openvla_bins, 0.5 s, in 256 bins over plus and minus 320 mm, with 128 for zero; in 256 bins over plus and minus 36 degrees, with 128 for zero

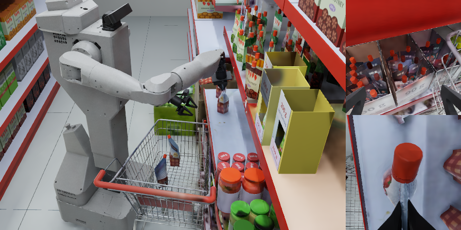R 270 -140 1921, 19 69 70, 98 -15 -12, 6. L 122 -27 2123, 87 49 -6, -35 53 -77, 89. Camera 1116, 0 -83 -56

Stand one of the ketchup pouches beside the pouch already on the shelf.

129 127 126 128 129 127 213 128 128 128 128 128 128 254
